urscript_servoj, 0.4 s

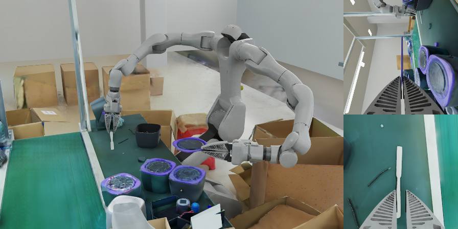R joints 11 -28 -127 -63 42 -29 48, 645 -223 62, 14 3 -99, 98 -11 14, 22. L joints 130 55 -36 -65 72 -62 59, 373 492 220, 87 -49 0, 0 0 -100, 5. Camera 944 1695 858, -31 -89 -34, -94 33 0
servoj([0.1889, -0.4939, -2.2081, -1.1065, 0.7251, -0.5059, 0.8426]) # right
rq_move(207) # right
servoj([2.2732, 0.9564, -0.6224, -1.1424, 1.2560, -1.0822, 1.0275]) # left
rq_move(245) # left

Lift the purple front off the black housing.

servoj([0.2012, -0.5006, -2.2107, -1.1221, 0.7238, -0.5181, 0.8516]) # right
rq_move(203) # right
servoj([2.2717, 0.9551, -0.6240, -1.1429, 1.2582, -1.0840, 1.0265]) # left
rq_move(255) # left
